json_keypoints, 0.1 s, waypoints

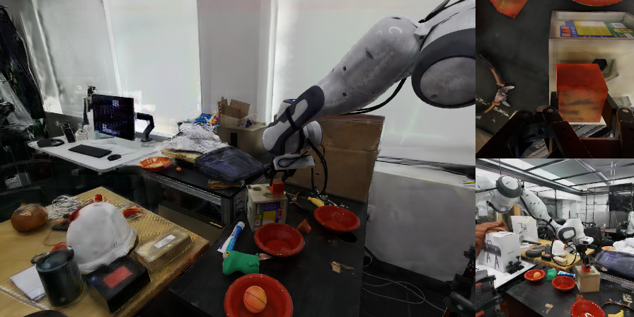R 771 -79 191, 22 -14 -97, 51 86 -1, 48. Camera 244 584 604, 71 -61 -35, -65 -76 1
{"arm": {"points": [744.3, -62.2, 306.7, 753.3, -107.8, 191.1, 787.7, -49.7, 190.6]}}

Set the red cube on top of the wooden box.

{"arm": {"points": [745.8, -62.8, 299.5, 766.7, -92.3, 184.2, 781.2, -68.0, 184.1]}}
